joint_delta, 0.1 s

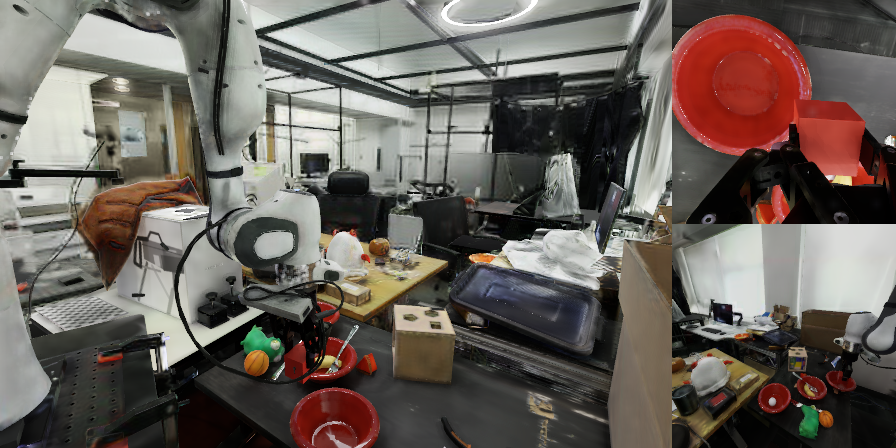R joints -8 31 2 -141 -10 173 -23, 450 -36 151, -1 0 -100, -43 90 1, 49. Camera 164 -563 564, 57 80 -21, 82 -58 1

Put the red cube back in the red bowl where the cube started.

R447536505556508480472460
